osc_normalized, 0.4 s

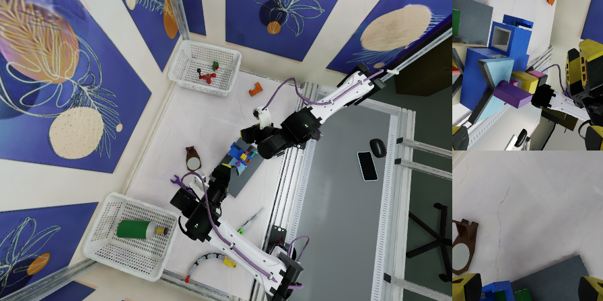R 282 -135 219, 69 -22 -69, -61 -69 -39, 56. L 310 62 242, -17 -85 -50, 8 -52 85, 71. Camera 293 115 847, 8 -22 -97, -95 -31 -1

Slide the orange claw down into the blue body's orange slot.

[0.041, -0.335, -0.116, 0.273, 0.116, -0.333, -0.23, 0.002, 0.013, 0.072, -0.080, -0.395, -0.169, -0.51]
